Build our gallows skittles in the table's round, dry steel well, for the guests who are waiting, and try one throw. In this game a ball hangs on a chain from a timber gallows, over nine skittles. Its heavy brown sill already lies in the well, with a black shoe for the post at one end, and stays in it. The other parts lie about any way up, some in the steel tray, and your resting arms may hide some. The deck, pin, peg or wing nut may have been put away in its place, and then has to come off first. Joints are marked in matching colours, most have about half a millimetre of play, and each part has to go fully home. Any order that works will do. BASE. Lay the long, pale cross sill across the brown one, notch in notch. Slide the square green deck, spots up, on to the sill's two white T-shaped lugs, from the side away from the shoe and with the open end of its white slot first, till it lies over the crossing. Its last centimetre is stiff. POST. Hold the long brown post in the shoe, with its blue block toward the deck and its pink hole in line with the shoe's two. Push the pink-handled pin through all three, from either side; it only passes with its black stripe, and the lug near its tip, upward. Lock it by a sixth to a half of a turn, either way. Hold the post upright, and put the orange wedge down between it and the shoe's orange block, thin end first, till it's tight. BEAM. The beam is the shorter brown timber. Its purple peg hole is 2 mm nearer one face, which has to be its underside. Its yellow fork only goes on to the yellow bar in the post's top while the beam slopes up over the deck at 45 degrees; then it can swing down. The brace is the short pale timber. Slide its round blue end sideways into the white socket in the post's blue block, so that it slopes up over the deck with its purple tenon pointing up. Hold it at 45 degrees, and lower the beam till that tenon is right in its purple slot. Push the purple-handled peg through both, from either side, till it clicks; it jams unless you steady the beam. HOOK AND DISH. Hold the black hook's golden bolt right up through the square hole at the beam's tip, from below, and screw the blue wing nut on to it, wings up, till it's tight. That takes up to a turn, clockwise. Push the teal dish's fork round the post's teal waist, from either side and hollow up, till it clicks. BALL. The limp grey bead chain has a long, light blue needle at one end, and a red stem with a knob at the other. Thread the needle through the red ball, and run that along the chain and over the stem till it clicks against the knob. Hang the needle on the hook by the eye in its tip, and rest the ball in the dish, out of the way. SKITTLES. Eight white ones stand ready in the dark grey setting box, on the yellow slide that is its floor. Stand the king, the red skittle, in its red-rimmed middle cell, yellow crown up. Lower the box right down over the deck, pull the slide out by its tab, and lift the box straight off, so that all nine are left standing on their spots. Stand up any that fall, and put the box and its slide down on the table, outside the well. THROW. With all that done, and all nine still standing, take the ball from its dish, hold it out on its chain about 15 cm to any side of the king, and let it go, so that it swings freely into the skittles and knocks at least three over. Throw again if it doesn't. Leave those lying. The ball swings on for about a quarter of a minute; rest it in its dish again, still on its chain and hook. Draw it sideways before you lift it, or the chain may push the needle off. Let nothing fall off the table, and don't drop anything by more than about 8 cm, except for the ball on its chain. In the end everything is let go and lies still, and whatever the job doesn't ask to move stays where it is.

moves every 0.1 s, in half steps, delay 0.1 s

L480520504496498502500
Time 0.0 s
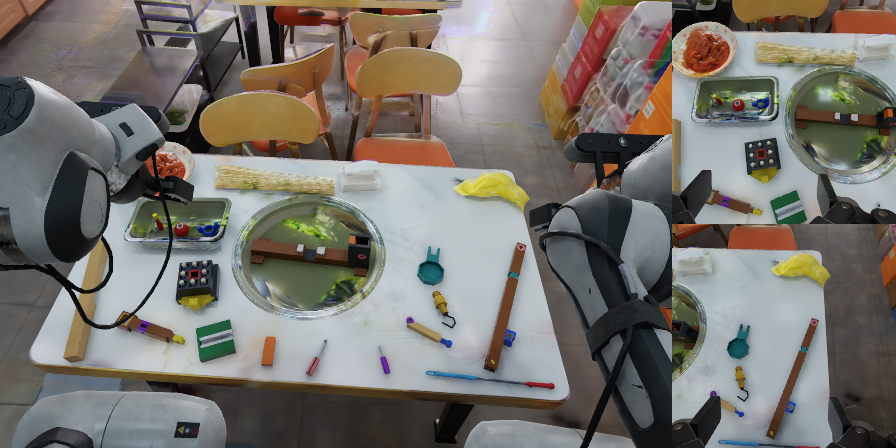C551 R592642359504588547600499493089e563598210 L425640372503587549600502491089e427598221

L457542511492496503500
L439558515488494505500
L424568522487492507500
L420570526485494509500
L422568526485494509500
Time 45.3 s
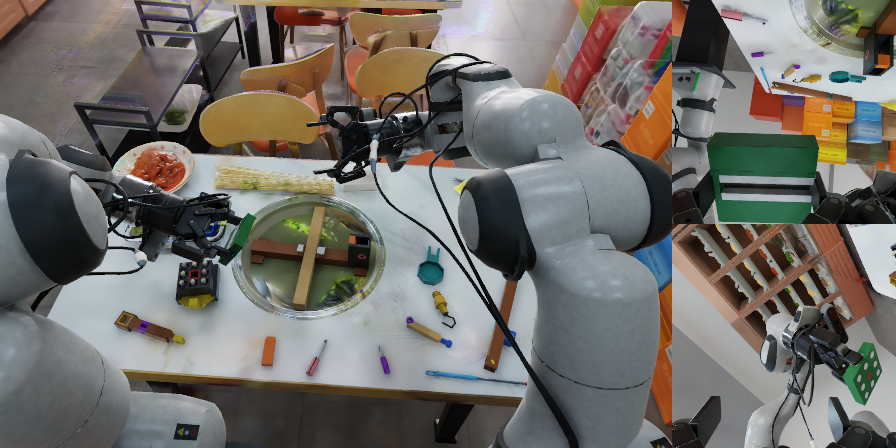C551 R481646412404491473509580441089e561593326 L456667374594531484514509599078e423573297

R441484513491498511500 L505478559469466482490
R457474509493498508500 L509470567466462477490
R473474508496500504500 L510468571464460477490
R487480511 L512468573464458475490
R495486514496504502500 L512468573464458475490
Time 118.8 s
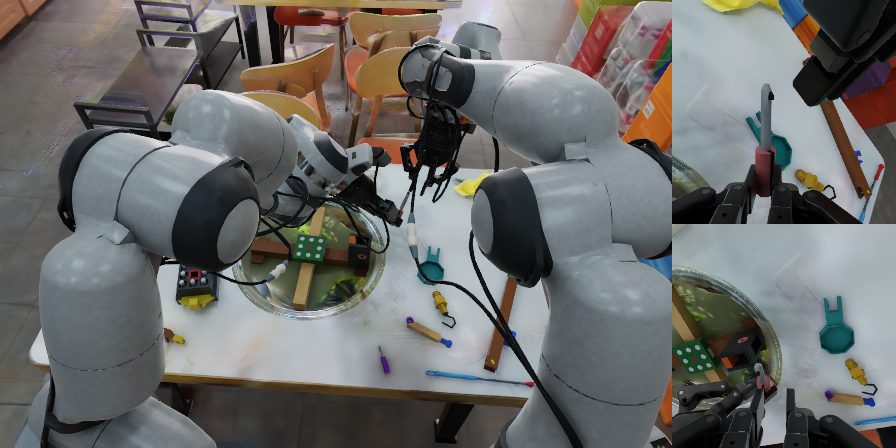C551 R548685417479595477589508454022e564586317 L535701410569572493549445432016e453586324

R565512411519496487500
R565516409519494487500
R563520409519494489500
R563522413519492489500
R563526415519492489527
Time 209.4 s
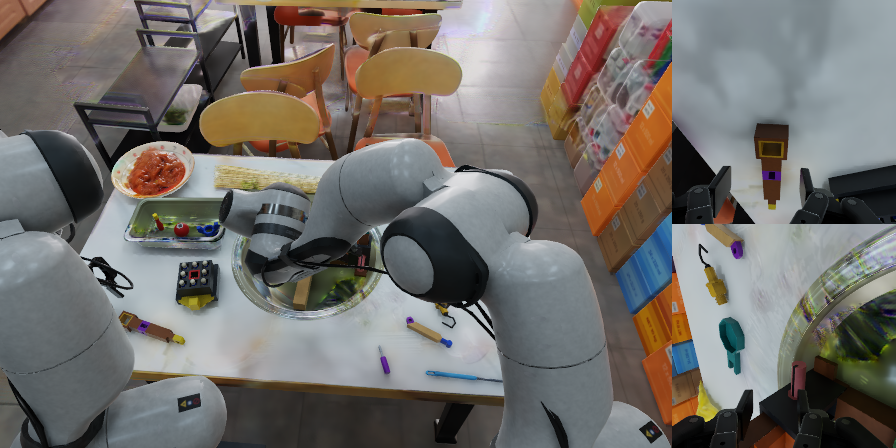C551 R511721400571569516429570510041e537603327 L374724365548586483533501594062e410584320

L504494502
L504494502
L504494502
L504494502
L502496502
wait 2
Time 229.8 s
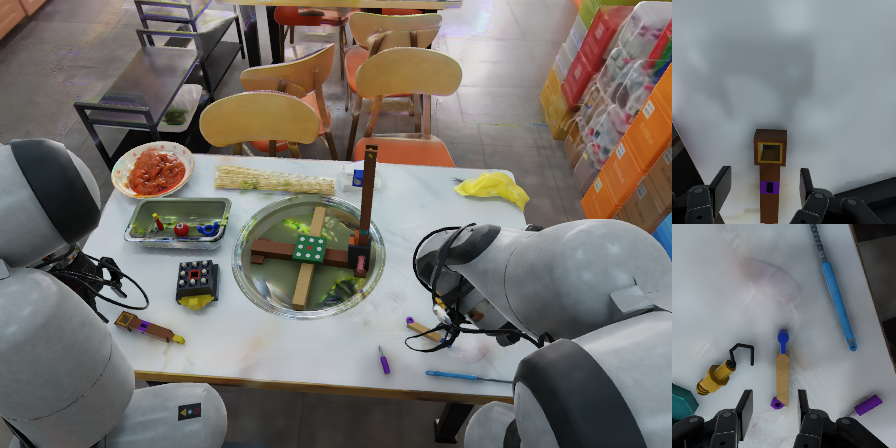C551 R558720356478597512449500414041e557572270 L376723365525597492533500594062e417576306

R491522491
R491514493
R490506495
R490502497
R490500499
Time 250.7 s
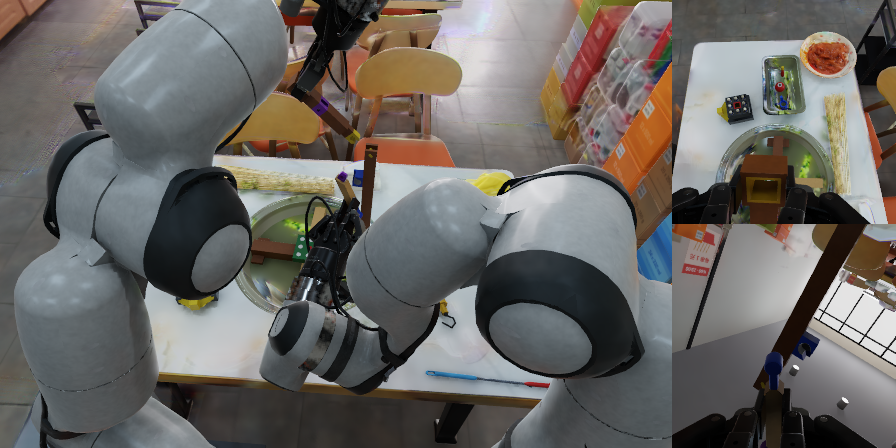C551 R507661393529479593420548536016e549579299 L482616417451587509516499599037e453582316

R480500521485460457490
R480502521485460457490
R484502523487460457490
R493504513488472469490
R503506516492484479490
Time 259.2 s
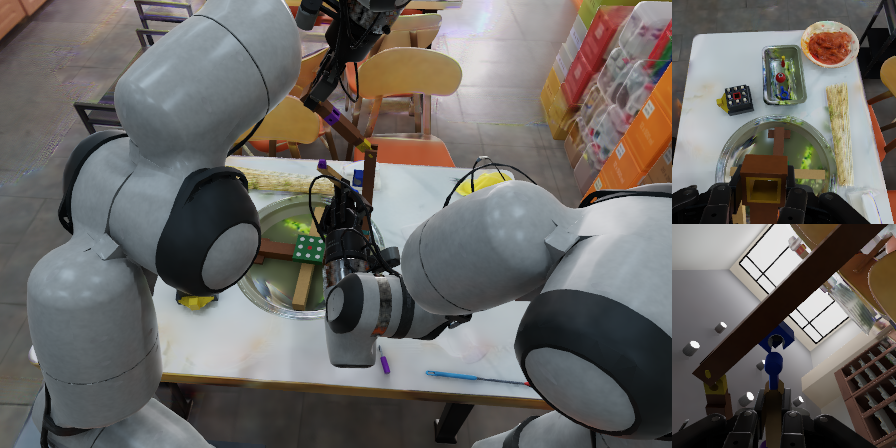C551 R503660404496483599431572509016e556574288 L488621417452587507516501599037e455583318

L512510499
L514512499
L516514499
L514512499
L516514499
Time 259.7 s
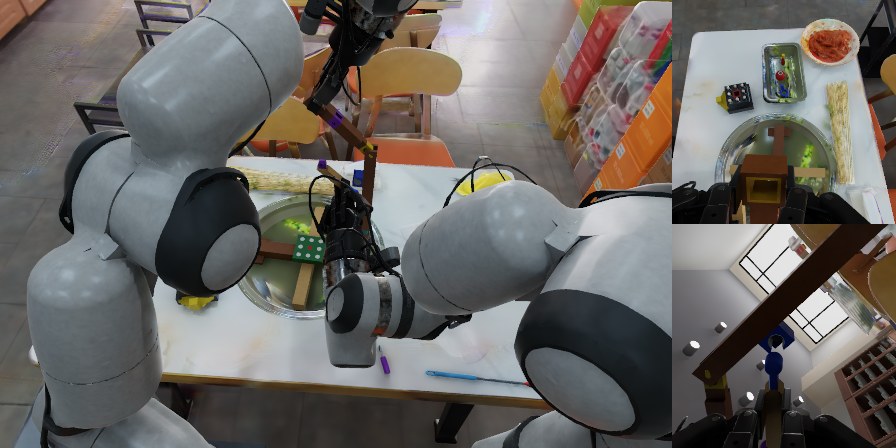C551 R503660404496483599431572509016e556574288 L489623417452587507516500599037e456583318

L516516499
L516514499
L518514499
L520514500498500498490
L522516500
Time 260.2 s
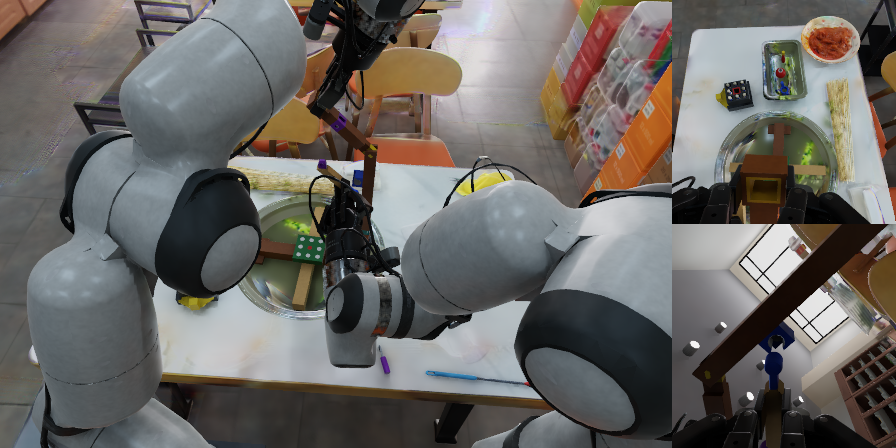C551 R503660404496483599431572509016e556574288 L491625416452587507516500599037e456583318

L524516500
L526516500498500496490
L530520500
L534522499496502496490
L538526499496502494490
L536526499496502494490
L536526499496502496490
L536526499496502496490
L536526499496502496490
L536526499496502496490
L536526499496502496490
L536526499496502496490
L536526499496502496490
L510524501497500488490
L490524505496500480490
L486524505496500480490
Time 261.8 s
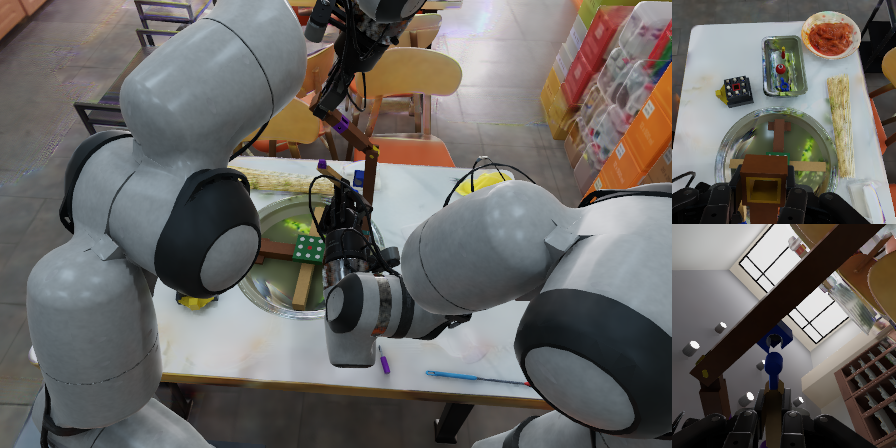C551 R503660404496483599431572509016e556574289 L491626416455589507515500599037e454583317

L483532507496502474490
L484536505494504469490
L488530503496504476490
L490530503496504476490
L492528503496504478490
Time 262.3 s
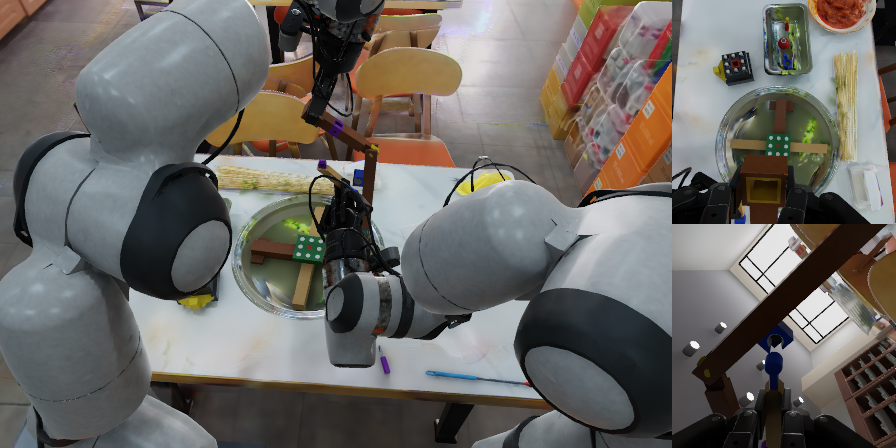C551 R503660404496483599431572509016e556574289 L487631417471595504514500599037e448579313

L492528505496506478490
L496524506495506482490
L496522506497506484490
L496520504497506484490
L496520506497506484490
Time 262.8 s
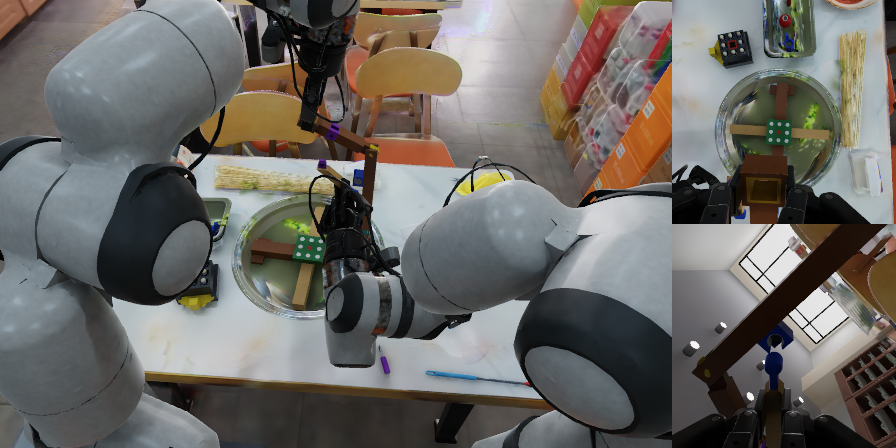C551 R503660404496483599431572509016e556574289 L486634417482598502513500599037e444577309

L494520506497506484490
L496516506497506488490
L498510504499506492490
L500506504498506496490
L500504504498506498490
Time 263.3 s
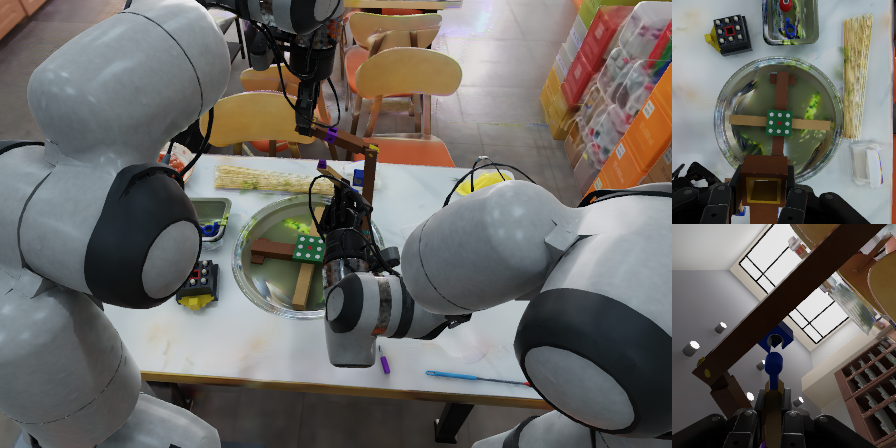C551 R503660404496483599431572509016e556574289 L485637417488599501513500599037e442576308

L502502506498506498490
L502502506498506498490
L502502504498506498490
L502500504
L504500504
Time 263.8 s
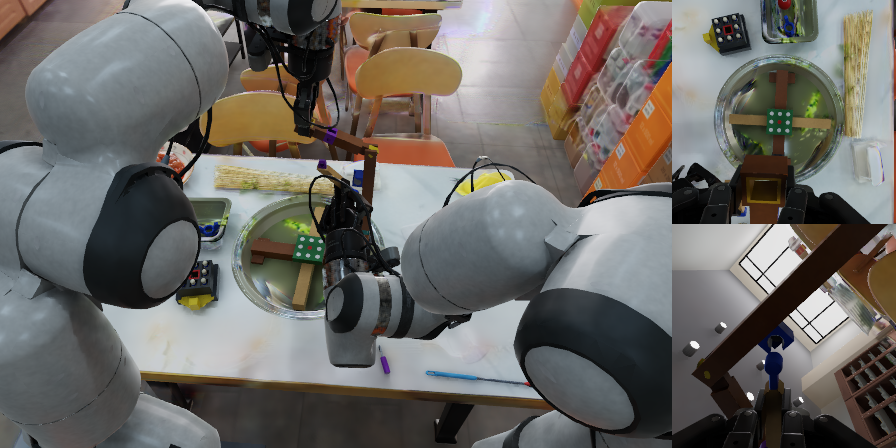C551 R503660404496483599431572509016e556574289 L484637417490599501515501599037e442576308

L504498504
L504498504
L504498504
L502498504
L502498504
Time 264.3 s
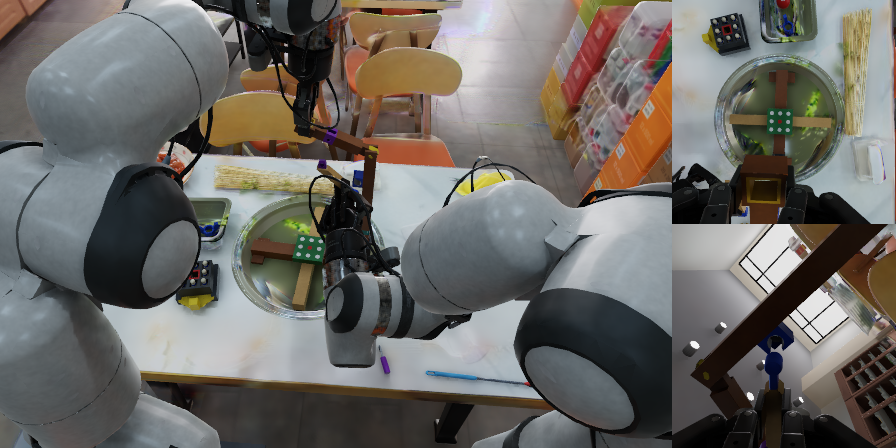C551 R503660404496483599431572509016e556574289 L484637417490599501516501599037e442576308

L502498504
L502498504
L502498504
L502498504
hold
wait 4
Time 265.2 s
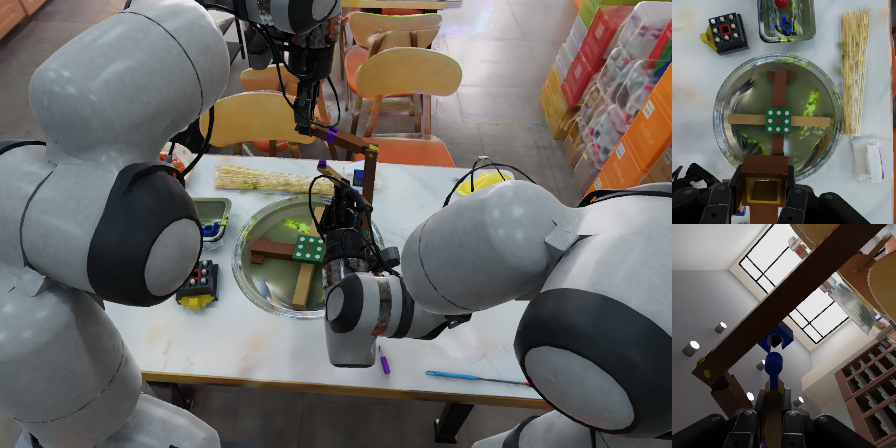C551 R503660404496483599431572509016e556574289 L485637418490599501516501599037e443576308

hold
R502498504504500502490
R504498506508500503490
R503500512506500502490
R501506516
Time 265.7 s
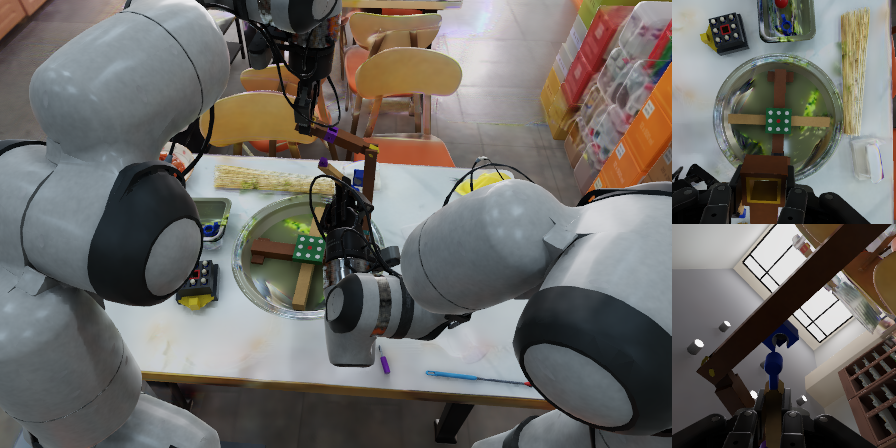C551 R504659404498481598431571512016e556574290 L485637418490599501516501599037e443576308

R498506522
R494502520
R493500513
R491500509
R492502505
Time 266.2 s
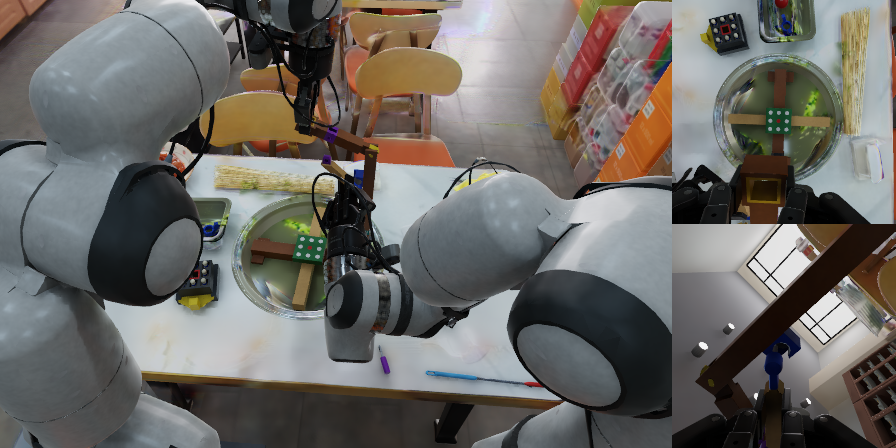C551 R505660407499481598430571513016e556575292 L485637418490599501516501599037e443576308

R492502505
R492502505
R494502506
R498502504
hold
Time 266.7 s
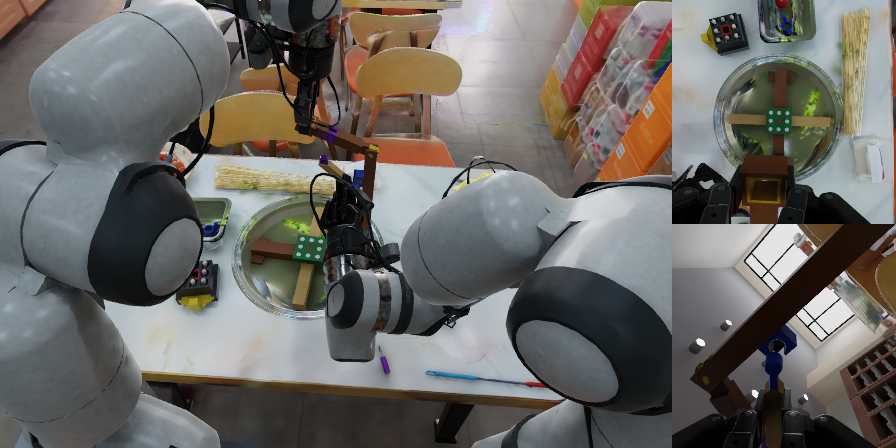C551 R503660407497480598431571512016e556575293 L485637418490599501516501599037e443576308

hold
hold
hold
hold
hold
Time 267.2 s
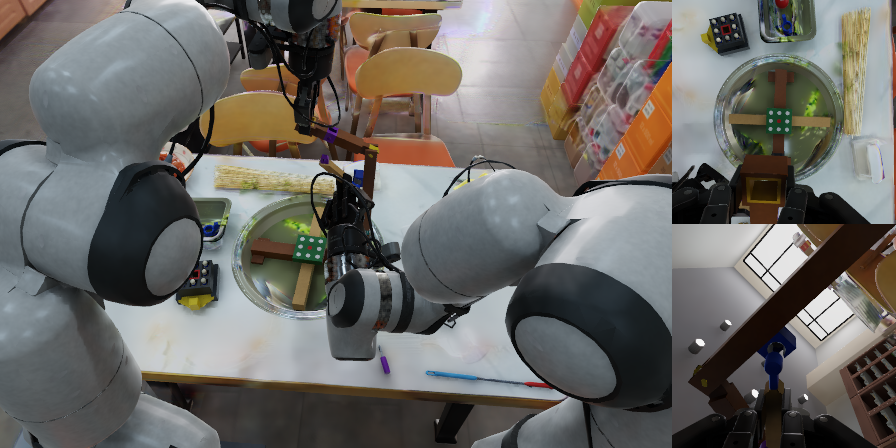C551 R504660407497480598430571512016e556575293 L485637418490599501516501599037e443576308

R500500504
R501500510498500500490
R501500510
R499502508
R498504504
R498506502
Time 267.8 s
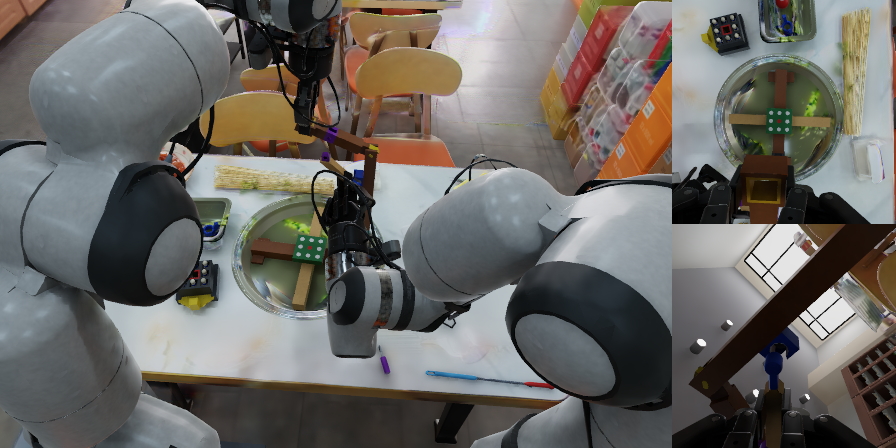C551 R504660408497480598430570512016e557575293 L485637417490599501516501599037e443576308

R498506502
R498504502
R498504502
hold
hold
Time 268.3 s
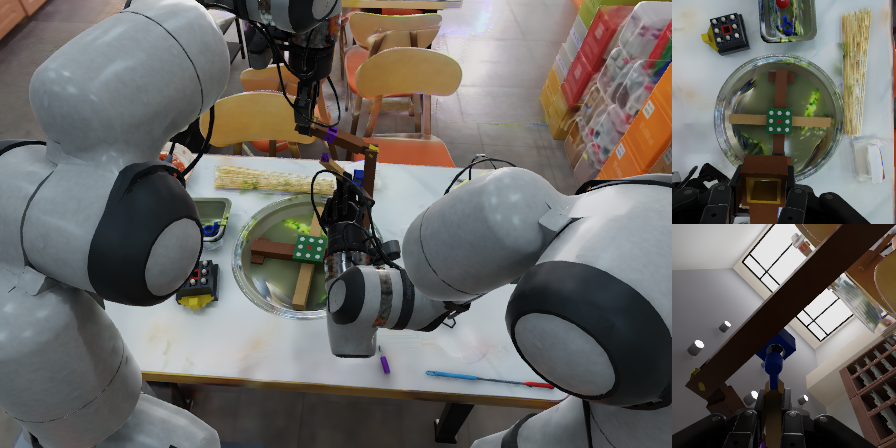C551 R504660409497481598430570511016e557575294 L485637417490599501516501599037e443576308

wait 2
R502498504
R501498510498500498490
R501500510
R502498506
R502498502
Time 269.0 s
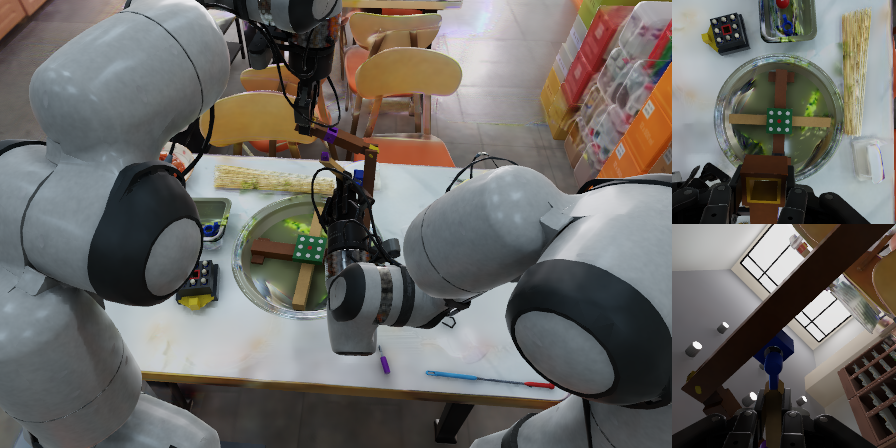C551 R504661410496482598430570510016e557575294 L485637417490599501516501599037e443576308

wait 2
R502498502
R502498504
R502498506
R503498508
R503498510
R503500510
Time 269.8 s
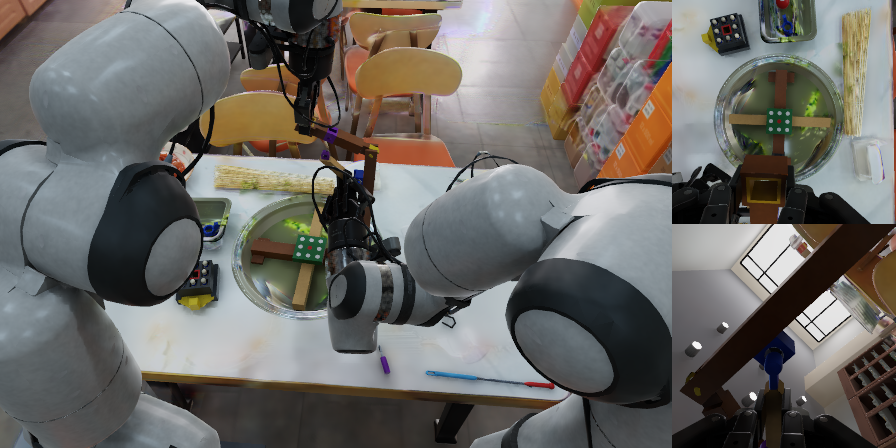C551 R504660411496482598430571510016e557575294 L485637417490599501516501599037e443576308

R503500510
R501502510
R503500516
R502500520
R504500520
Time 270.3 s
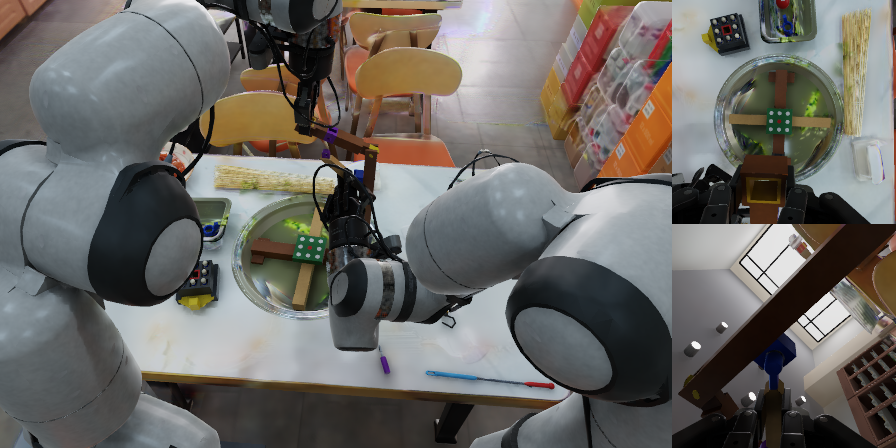C551 R504660412496482598430571510016e557576294 L485637417490599501516501599037e443576308

R504498524
R504498524
R502498522
R506498521
R508496521
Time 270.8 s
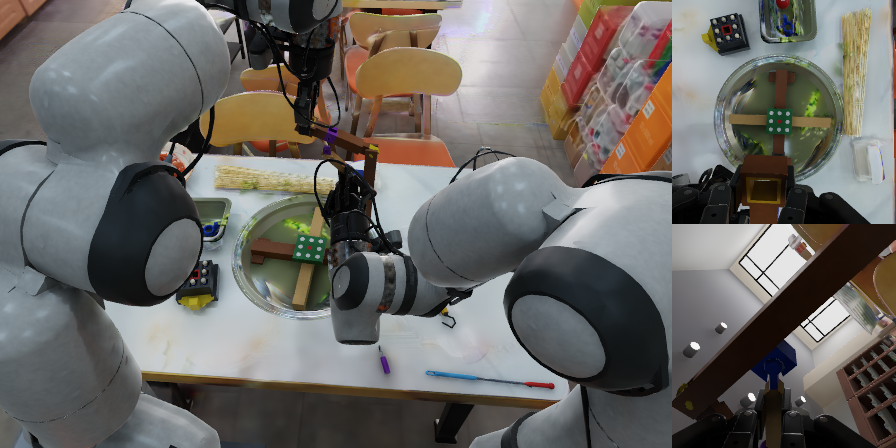C551 R505660415496483598430571510016e558576296 L485637417489599501516501599037e443576308

R509496517
R511494519500504500490
R512494521
R513494519
R513494517
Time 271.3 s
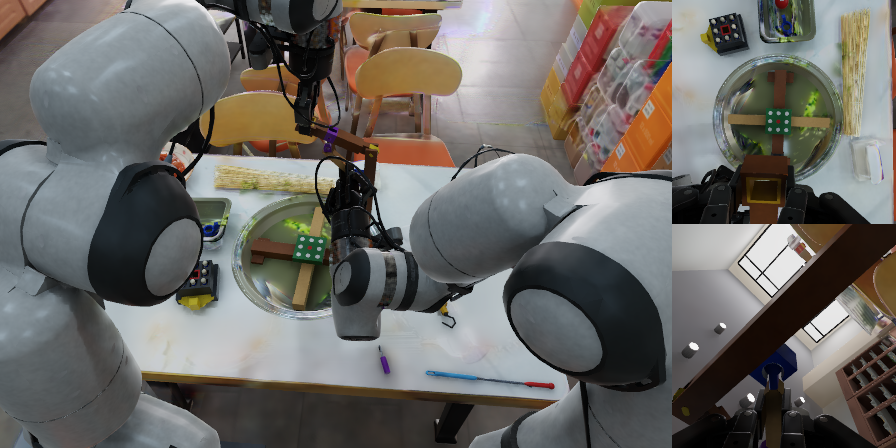C551 R505660416496483598430571509016e558576297 L485637418490599501516501599037e442576308

R513494517
R513494517
R513494517
R513494517
R500500500500500500490
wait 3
R500502500504502500490 L498506498498500496490
R500502500508502499490 L496512498499500490490
R498502500510504499490 L496516498497500488490
R498502500508504499490 L496520498497502484490
R500502500506504500490 L496522500497502482490
L496522502498504480490
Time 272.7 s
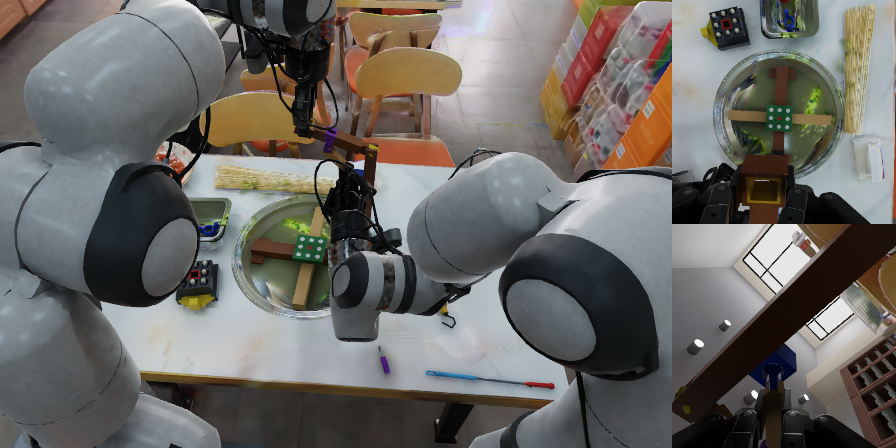C551 R505660416496480598430571512016e558577299 L484639418494600500515501599037e442576307

L496518500499504484490
L498512500499504490490
L500506500500504494490
L502502500500504494490
L502502500500504494490
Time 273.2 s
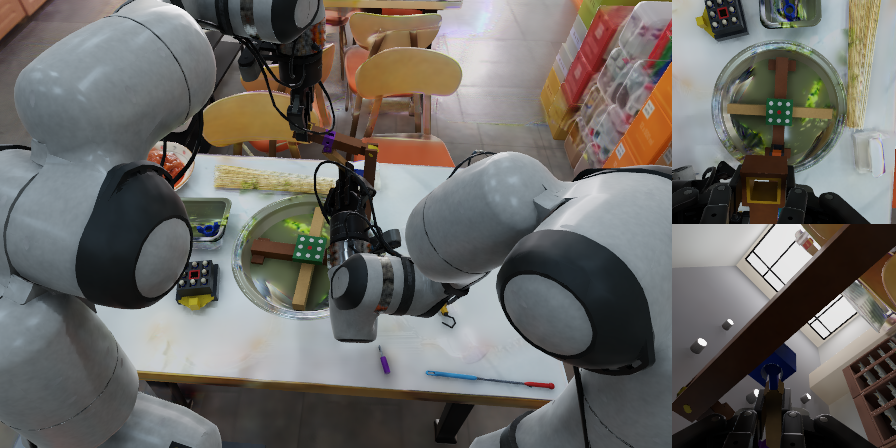C551 R505660416497479598430570513016e558577300 L483641418499600500515501599037e440575306

L502502500498504494490
hold
hold
L504498498
L504496498
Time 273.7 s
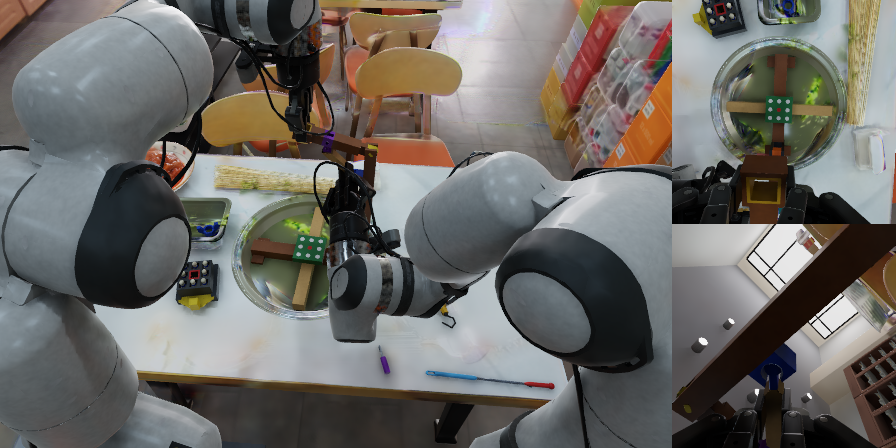C551 R505660416497478598430570514016e557578301 L483642418501600499516501599037e440575306

L504496498
L504496498
L504496498
L504496498
L504496498
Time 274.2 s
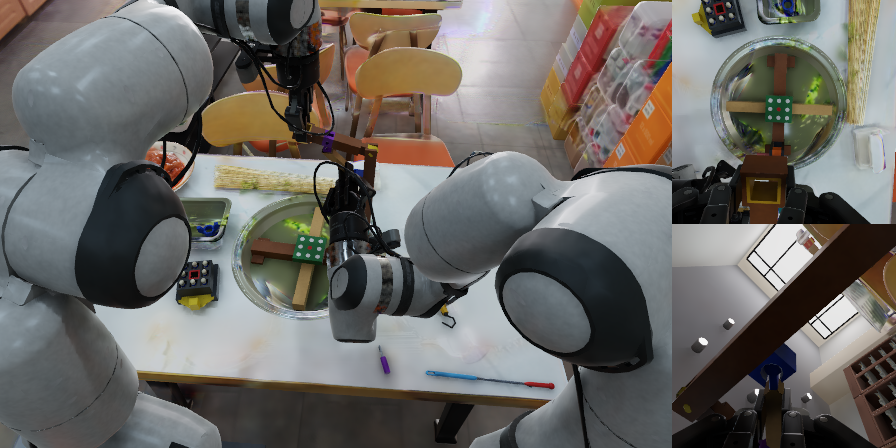C551 R505660416497478598430570514016e557578301 L483641418501600500516500599037e440575306

L502496498
L502498498
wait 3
L500502498
L500506498498500496490
L500508498498500494490
L498512498499500492490
L498514498499500492490
L496518500499500492490
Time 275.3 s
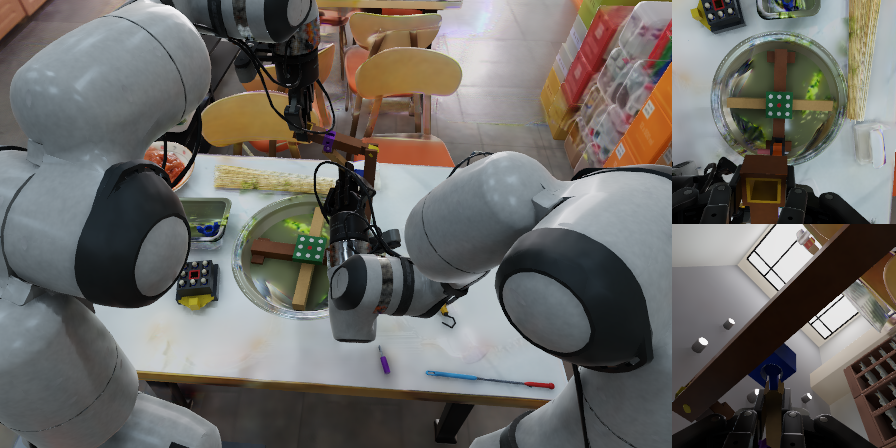C551 R505660416497478598430570514016e557578301 L484641418505600498517501599037e440575306

L496520500501500492490
L496522500501500492490
L494522500501500492490
L494522498501498492490
L494526498501498490490
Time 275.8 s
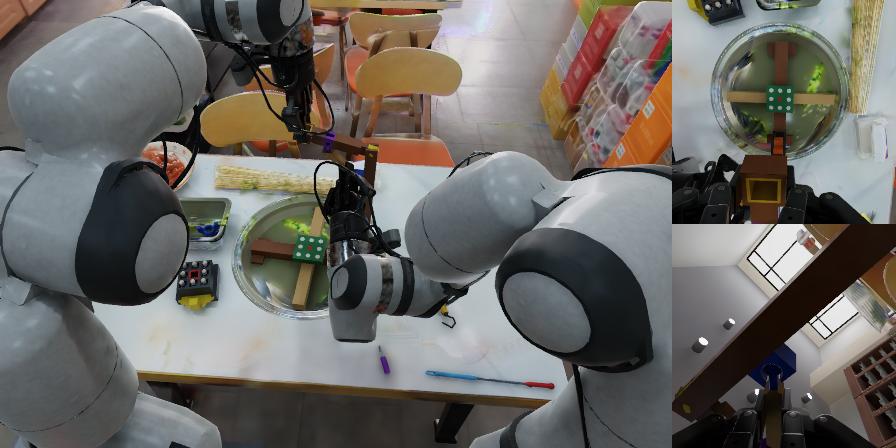C551 R505660416497478598430570514016e557578301 L484643418510599497517501598037e439575306

L494530498501498486490
L494526498501498490490
L494528498501498488490
L494530498501498488490
L494526498501498490490
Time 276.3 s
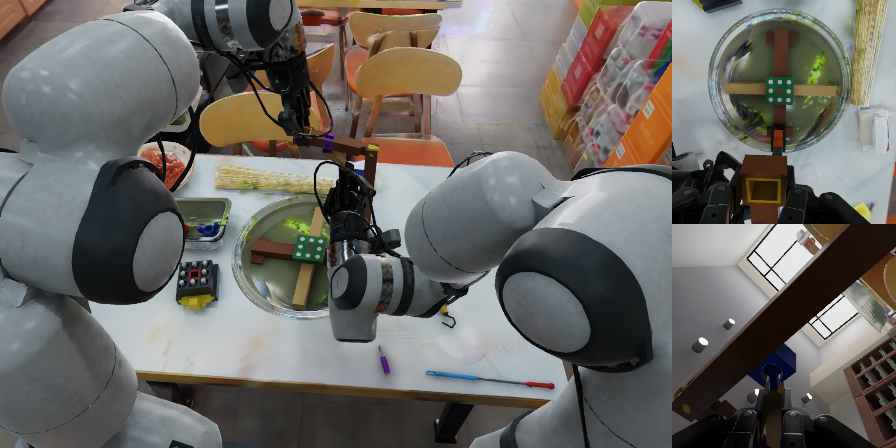C551 R505660416497478598430570514016e557578301 L483645418517598496518501598037e438575306

L494528496501498490490
L494528496501498490490
L494530496499498488490
L494532496499496488490
L494534496499496492490
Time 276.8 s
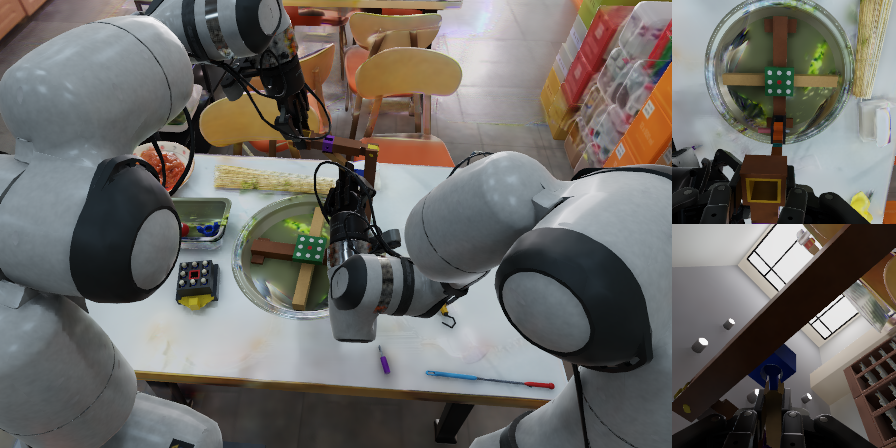C551 R505660416497478598430570514016e557578301 L483647418524597495518501598037e437575305

L494536494
L494532494
L492536493498496502490
L493540491
L493540491498498504490
